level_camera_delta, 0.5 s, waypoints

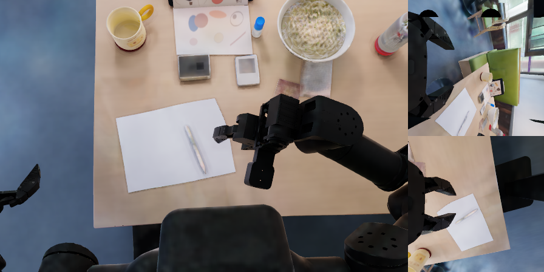R 71 919 138, -26 97 0, -94 -25 22, 60. L -441 882 100, 29 56 78, 94 -1 -34, 108. Camera 1017, 0 99 16, 100 0 0

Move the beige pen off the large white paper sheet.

R413525498508435473486
